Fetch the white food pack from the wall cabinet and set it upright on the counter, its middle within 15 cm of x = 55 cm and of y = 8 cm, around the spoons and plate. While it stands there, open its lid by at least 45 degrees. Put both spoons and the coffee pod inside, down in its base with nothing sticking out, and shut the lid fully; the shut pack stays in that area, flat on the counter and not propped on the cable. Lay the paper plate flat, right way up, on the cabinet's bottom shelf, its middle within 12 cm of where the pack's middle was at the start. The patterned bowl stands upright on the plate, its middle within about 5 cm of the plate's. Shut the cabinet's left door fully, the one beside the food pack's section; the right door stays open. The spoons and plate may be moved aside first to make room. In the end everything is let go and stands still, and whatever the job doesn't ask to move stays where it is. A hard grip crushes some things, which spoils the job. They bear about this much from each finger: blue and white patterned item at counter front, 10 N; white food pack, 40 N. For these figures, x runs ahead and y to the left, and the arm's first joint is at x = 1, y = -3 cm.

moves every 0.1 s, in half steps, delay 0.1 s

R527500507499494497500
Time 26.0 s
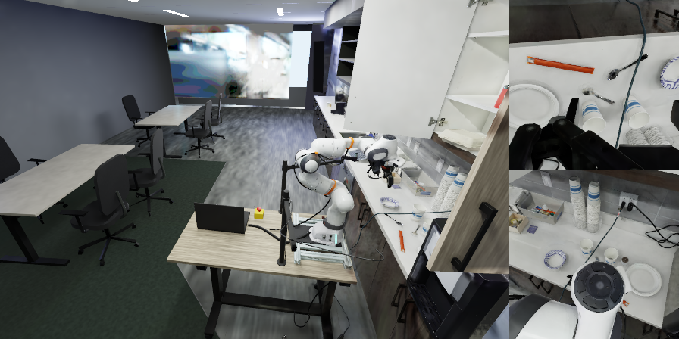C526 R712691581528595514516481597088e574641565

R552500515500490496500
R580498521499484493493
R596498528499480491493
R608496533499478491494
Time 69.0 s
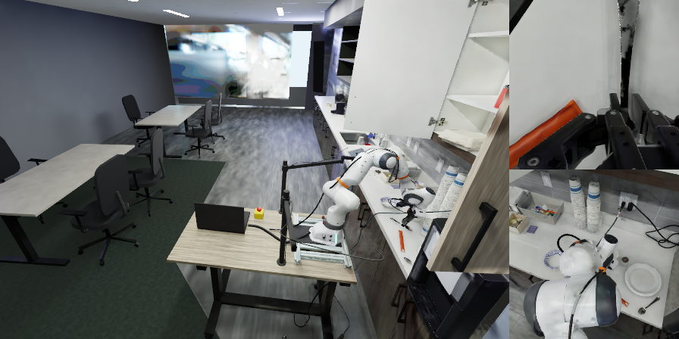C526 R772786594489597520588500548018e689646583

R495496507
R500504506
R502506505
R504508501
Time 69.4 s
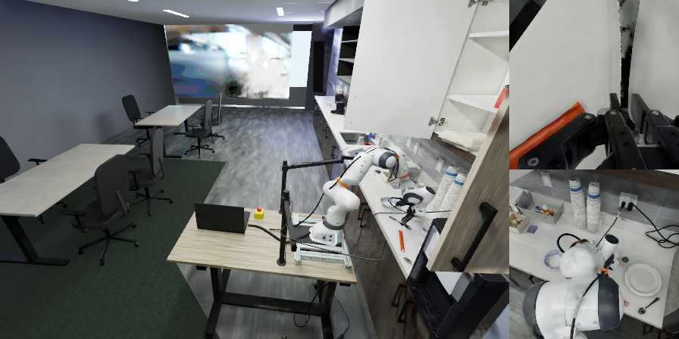C526 R771785595488597522588500548018e687645582

R507506499
R508506497
R507506499
R507506499
R506506500
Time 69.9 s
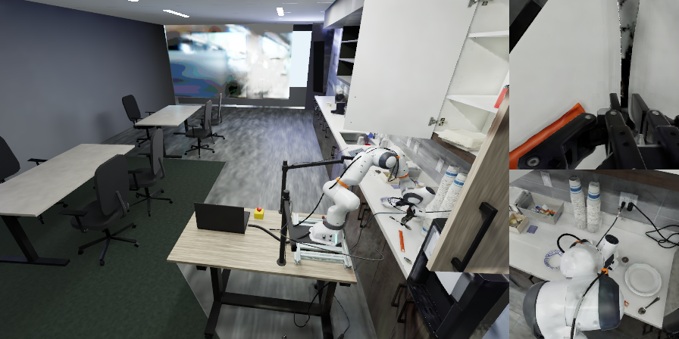C526 R771785594488597522588500548018e688645582

R506506500
R506506500
R508504501
R507502503
R507500503
R506500502
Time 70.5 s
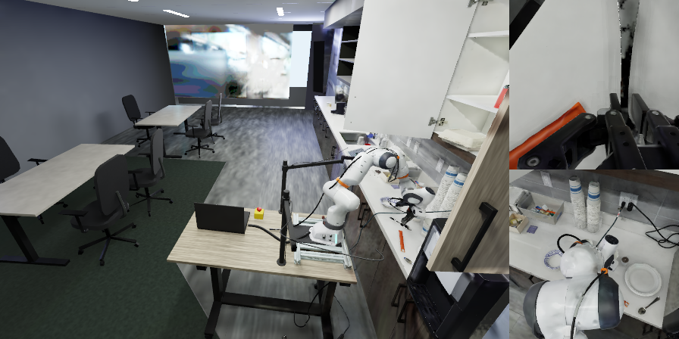C526 R771786594489597521588500548018e688645583

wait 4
R494484504
R491468505
R481450525499506502490
R472434543501510503490
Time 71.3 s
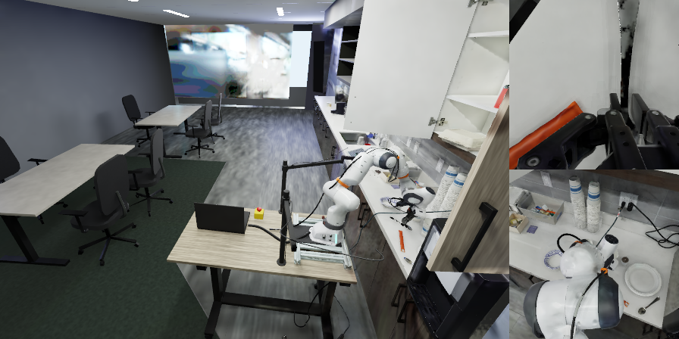C526 R772785595489597522588499548018e687645583

R462434567501514503490
R451442579500518504490
R444456574500518504490
R444466574499520504490
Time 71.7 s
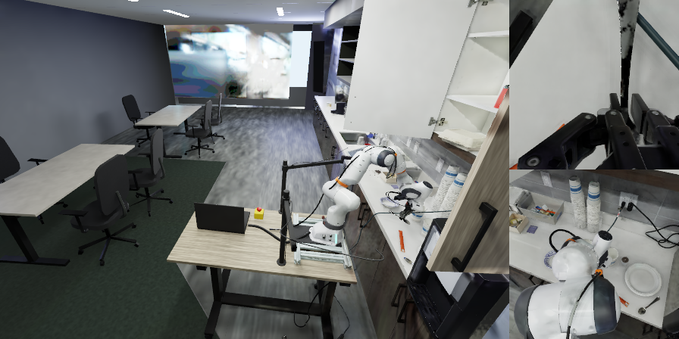C526 R771778607491597523591499541018e683642585

R448474576499522504490
R453478569499522502490
R455482575499522502490
R458484578500524500490
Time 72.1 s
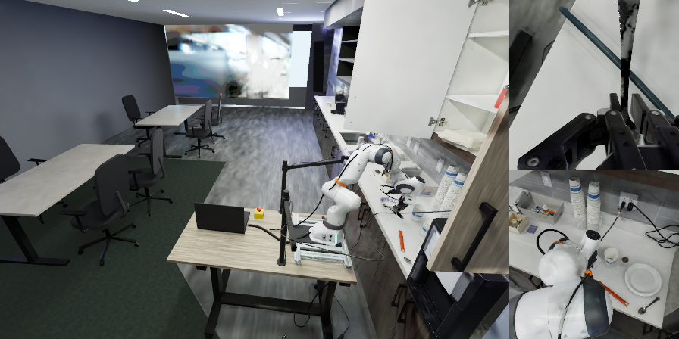C526 R767776619492597524595500532018e679640588

R461486570500522500490
R462492573500522500490
R463496576500522500490
R465498570500520500490
